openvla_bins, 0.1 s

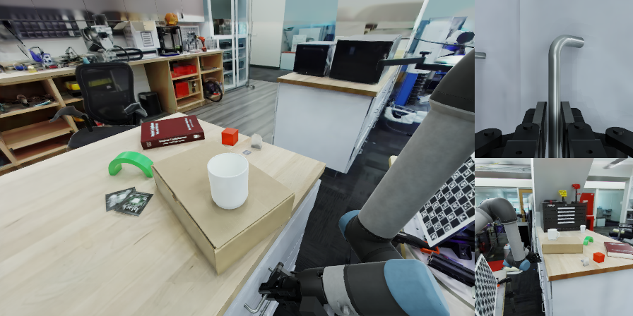R 72 311 452, -68 43 59, -55 -83 -4, 10. Camera 390, -2 -83 -56

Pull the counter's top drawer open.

131 129 126 125 128 126 29
